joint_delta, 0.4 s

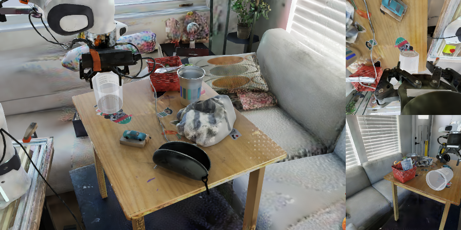R joints 31 -35 -18 -148 0 115 -78, 353 110 113, -3 17 -98, -100 -8 2, 88. Camera 417 -823 647, 13 80 -58, 99 -16 0

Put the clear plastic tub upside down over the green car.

R497496481492506517482501
